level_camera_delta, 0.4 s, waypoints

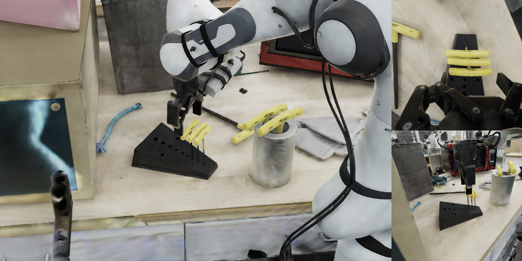R -18 866 1137, 1 100 0, -48 1 -88, 87. Camera 996, 0 61 79, 100 0 0

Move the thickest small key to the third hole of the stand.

R502516500500499500501
